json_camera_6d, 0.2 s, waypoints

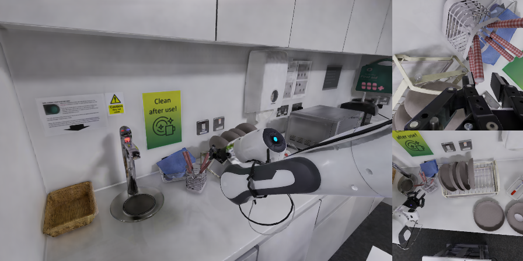R 78 127 778, -35 31 88, -79 -61 -11, 29. Camera 555, 0 -94 -33
{"arm": {"position": [0.078, 0.127, 0.778], "rotation": [-0.503, 0.734, -0.457, -0.788, -0.606, -0.106], "gripper": 0.029}}

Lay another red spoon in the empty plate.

{"arm": {"position": [0.059, 0.141, 0.823], "rotation": [-0.490, 0.741, -0.459, -0.796, -0.595, -0.110], "gripper": 0.029}}
